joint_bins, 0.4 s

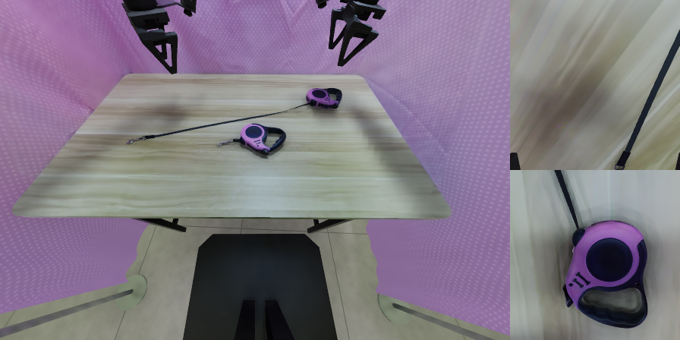R joints -105 24 114 -43 -109 72 80, 684 -199 156, -1 12 -99, 100 -4 -1, 100. L joints 108 -38 -109 73 105 -26 -88, 633 242 155, -1 1 -100, -84 -54 0, 81. Torso joints 180. Base. Camera 219 23 327, 50 0 -87, 0 -100 0

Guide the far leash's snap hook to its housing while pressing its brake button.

128 127 134 131 149 138 105 253 140 118 94 147 127 129 134 177 128 128 128 128
